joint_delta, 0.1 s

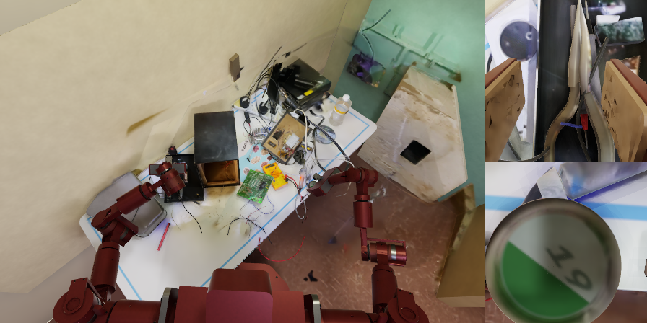R joints 147 -70 -105 -54 41 93 -46, 571 -329 22, 24 29 -93, 76 -65 0, 74. L joints 23 75 -26 -84 -37 102 -61, 567 341 143, 42 22 -88, 18 -97 -15, 36. Camera 43 -8 1198, 48 2 -88, 4 -100 0

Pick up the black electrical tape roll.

R495499500491501504501457 L500500500499499500500538
